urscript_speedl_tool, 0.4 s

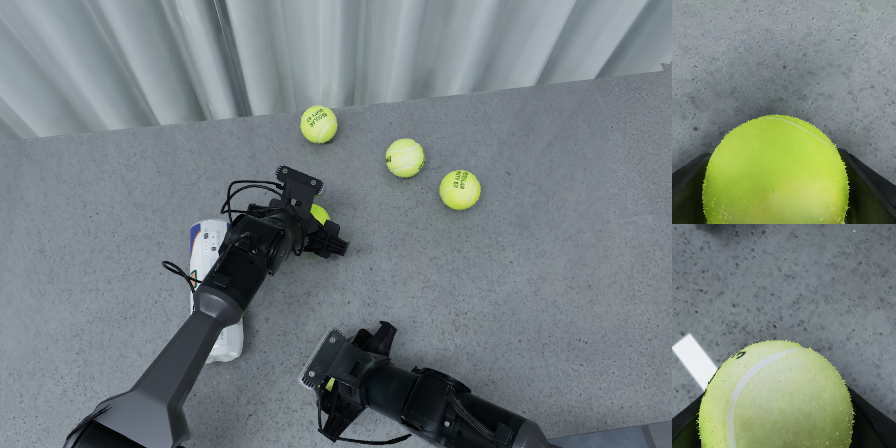R -4 697 100, -48 83 30, 52 -1 85, 62. L -41 700 329, 23 83 51, 91 0 -41, 62. Camera 737, 0 91 42, 100 0 0

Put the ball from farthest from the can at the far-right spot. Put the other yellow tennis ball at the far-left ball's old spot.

speedl(in_tool([-0.020, 0.241, -0.099, -0.39, -0.01, 0.56]), a=5) # right
rq_move(200) # right
speedl(in_tool([-0.018, -0.108, -0.241, 0.14, 0.10, -0.18]), a=5) # left
rq_move(199) # left
